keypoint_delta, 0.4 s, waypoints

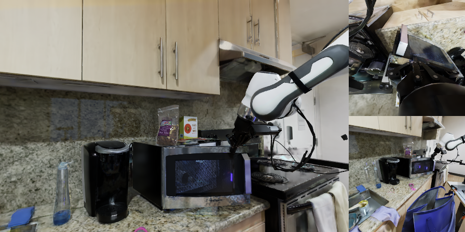R 251 120 772, -22 85 47, -90 1 -43, 0. Camera 395, 0 -4 100, 100 1 0

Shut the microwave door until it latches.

R508496573492499500492498498
